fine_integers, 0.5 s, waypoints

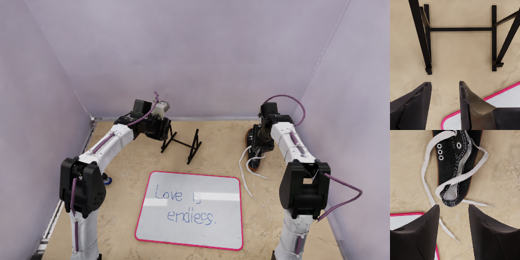R 464 -312 126, 38 -5 -92, -16 -99 -1, 35. L 522 115 152, 57 -40 -72, -46 -88 12, 34. Camera -60 -42 876, 65 1 -76, 1 -100 -1
46381,-31238,12599,30486,-2552,6171,3525,52238,11478,15201,26149,-5734,9948,3420

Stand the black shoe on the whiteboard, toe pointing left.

45907,-31607,12210,30423,-2637,5688,3387,55475,13215,13976,27131,-5883,10878,3354
